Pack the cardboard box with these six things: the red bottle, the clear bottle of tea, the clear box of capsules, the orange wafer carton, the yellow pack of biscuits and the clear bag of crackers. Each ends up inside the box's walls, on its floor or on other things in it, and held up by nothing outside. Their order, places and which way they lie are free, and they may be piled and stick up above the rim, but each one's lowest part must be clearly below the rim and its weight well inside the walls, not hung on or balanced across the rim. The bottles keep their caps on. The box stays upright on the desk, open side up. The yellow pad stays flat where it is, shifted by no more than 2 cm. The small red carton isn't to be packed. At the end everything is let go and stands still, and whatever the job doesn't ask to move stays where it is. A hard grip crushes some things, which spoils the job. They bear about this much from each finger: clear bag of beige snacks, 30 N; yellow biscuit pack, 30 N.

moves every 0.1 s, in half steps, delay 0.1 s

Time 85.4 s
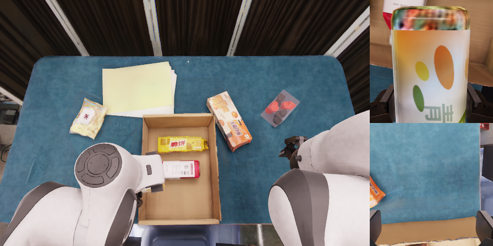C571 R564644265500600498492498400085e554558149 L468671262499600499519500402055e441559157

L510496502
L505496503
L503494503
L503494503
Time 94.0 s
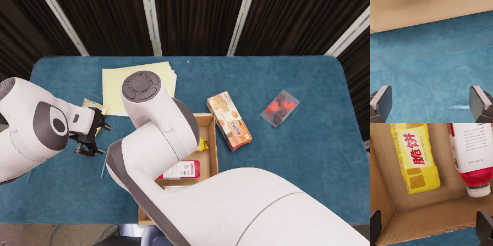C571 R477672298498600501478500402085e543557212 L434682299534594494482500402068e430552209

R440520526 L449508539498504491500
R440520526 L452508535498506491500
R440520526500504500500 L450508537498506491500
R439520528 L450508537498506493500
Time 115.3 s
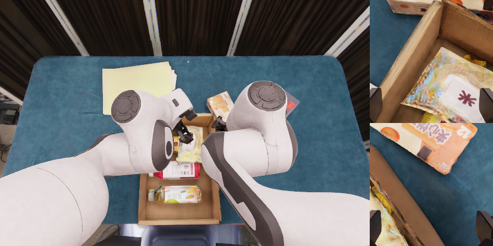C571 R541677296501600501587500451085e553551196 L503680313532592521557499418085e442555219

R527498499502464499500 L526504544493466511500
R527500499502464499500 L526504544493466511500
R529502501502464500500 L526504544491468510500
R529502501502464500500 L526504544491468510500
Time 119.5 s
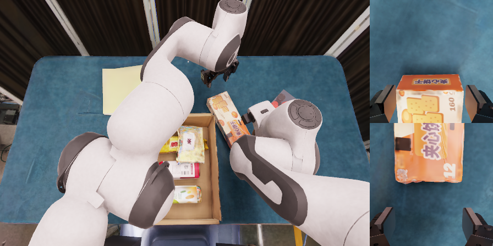C571 R559693296497600506592500540051e557554206 L533694357503600493592501540051e470607260

R500550500500502500493 L501550502502502500492
R498548501 L501548502
R499546504 L500546502
R500528502 L500528502
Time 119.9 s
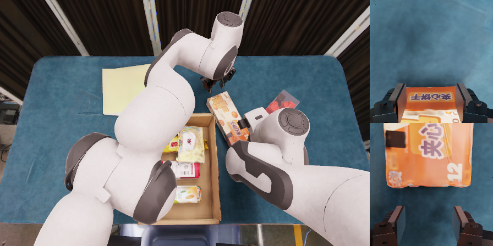C571 R559704296497600505592500539044e558556215 L533704357502600493592501539044e471612261

R500522502 L501522502
R500520502 L502520500
R500526502 L500526500
R499520504 L500520500
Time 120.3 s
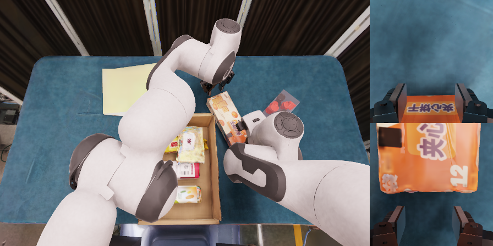C571 R559709295498600505592500539044e558559219 L533710357503600493592501539044e471614262

R498508508 L503508497
R495502511 L504502491
R494502515 L505502487
R495500513 L503498488
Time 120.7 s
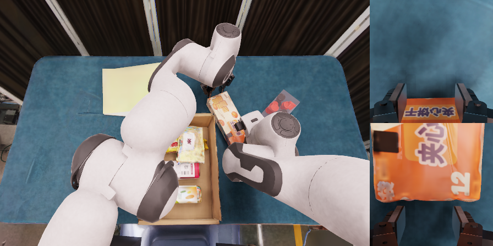C571 R559710298497600506592500539044e558560222 L534711355502600493592500539044e472614262

R493500511 L503498488
R493500513 L505500487
R493500513 L505500489
R495498511 L504500491
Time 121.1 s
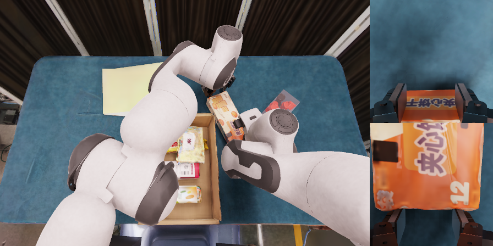C571 R558710299497600505592501539044e558561223 L535711354502600494592500539044e472612261

R496498509 L504500491
R496498509 L504500491
R496498509 L504500491
R496498509 L504500491
R496498509 L504500491
R496498509 L504500493
R496498509 L504500493
R495484513 L505486489
R494468517 L506470485
R494436515 L506440483
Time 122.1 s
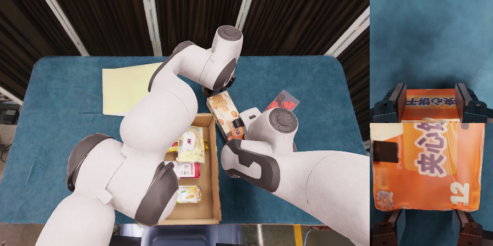C571 R558709299497600504592501539044e558559220 L535708354503600495592500539044e471609260

R497414514 L507424481
R497406512 L507418481
R497412512 L507424481
R497450512 L509460482
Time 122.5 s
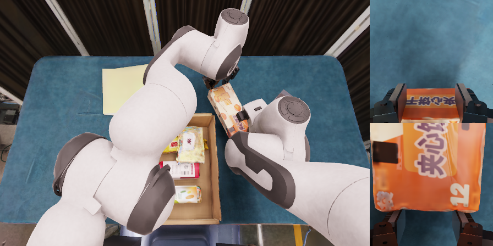C571 R557692299497600504592501539044e557555210 L534691354502600495592500539044e470602258

R499482514 L508492483
R499502514 L510512484
R498498516 L510506486
R498490516506500500500 L510496486
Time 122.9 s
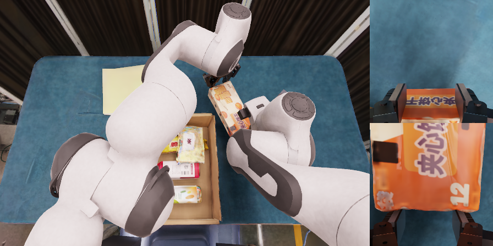C571 R557691299497600504592501539044e557554207 L534690354502600495592500539044e470601258

R498492516 L508498483
R499492514 L508500483
R499492514 L508500483
R499492514 L508500483
R499472514 L508480483
R499452514 L508460483
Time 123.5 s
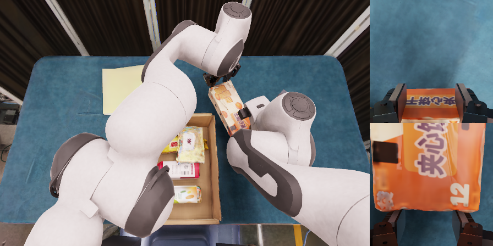C571 R558690299497600504592501539044e557553204 L535689354502600495592500539044e470600257

R497414514 L508422483
R497392514 L509402482
R483400502 L497408472
R468420488504504501500 L487428462494504499500
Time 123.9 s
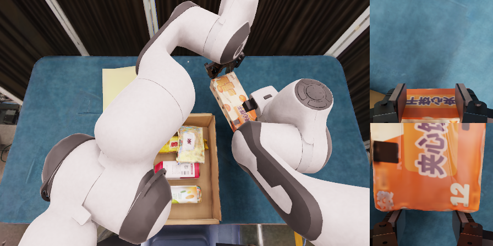C571 R557671299497600505592501539044e556551193 L534670354502600496592500539044e468594255

R450462477504508499500 L473470450494506499500
R443484473504508499500 L470492447496508499500
R443498471504506499500 L468508445496508499500
R447498474504506501500 L470508447496508499500
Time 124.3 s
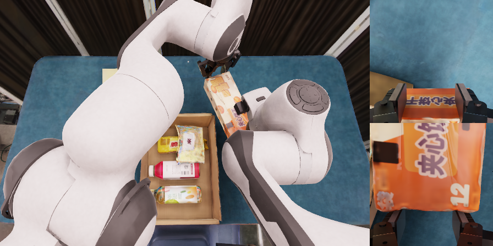C571 R546667291498600504594500535044e554550183 L526666347502600494594500535044e463582249

R447496474506508501500 L468506447497508497500
R445498474506508501500 L466506446499508498500
R445498474506508500500 L466506444498506500500
R445498474506508500500 L466506446496506499500
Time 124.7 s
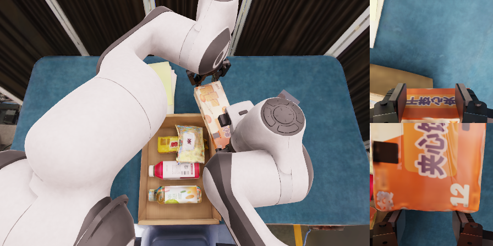C571 R535668282498600504595501530044e553551176 L518667339502600495595500530044e458573243

R447498474506506500500 L468506447496508499500
R445498474506506501500 L466506446496508499500
R447498474504508501500 L466506446498508500500
R447496474504508501500 L466506446498508500500
